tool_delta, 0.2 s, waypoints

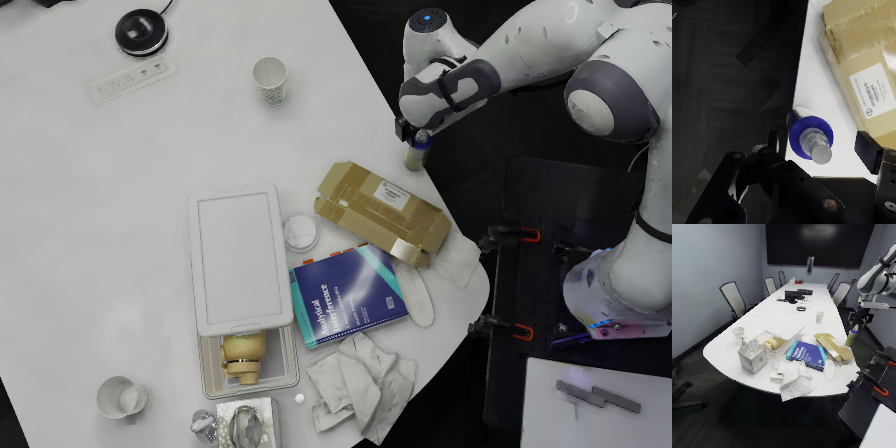R 200 1314 637, 12 98 -18, -84 0 -54, 76. Camera 1483, 0 95 31, 100 0 0

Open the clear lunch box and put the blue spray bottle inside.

R487501520500499500501
